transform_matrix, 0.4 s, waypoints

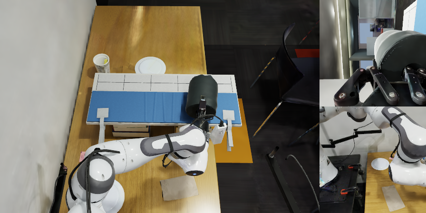R 725 -213 294, 98 -19 -1, -1 0 -100, 47. Camera -24 -15 1369, 56 -1 -83, -1 -100 0
matrix: -0.185 -0.006 0.983 0.725 -0.983 -0.004 -0.185 -0.213 0.005 -1.000 -0.005 0.294; gripper: 0.047

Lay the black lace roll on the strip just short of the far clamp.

matrix: -0.121 -0.002 0.993 0.729 -0.993 -0.002 -0.121 -0.215 0.002 -1.000 -0.002 0.285; gripper: 0.009
